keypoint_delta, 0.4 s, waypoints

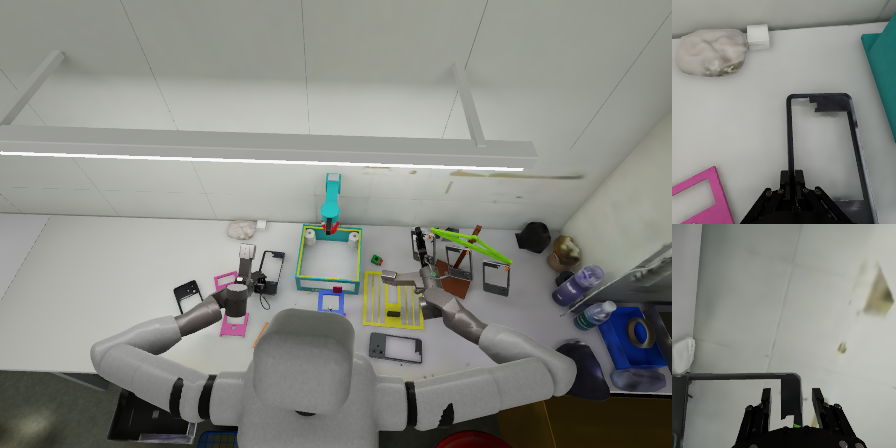R 287 1014 657, -3 11 99, -22 -97 10, 44. L -265 1194 603, 9 71 70, 99 -1 -11, 6. Camera 1235, 1 82 57, 100 -1 0

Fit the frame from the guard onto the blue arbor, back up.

R495500489502506499499494500 L496500500503497499515499498
